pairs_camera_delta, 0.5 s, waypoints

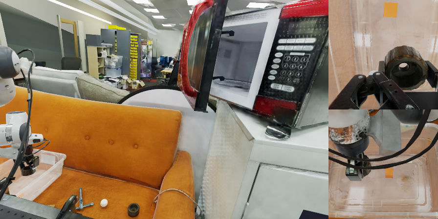R -758 339 902, -8 95 31, -99 -12 11, 60. Camera 790, 8 -94 -33

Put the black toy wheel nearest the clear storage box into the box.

position x=-16 y=+55 z=+26 rotation rx=+0.8 ry=+2.7 rz=+0.5 grip=-40
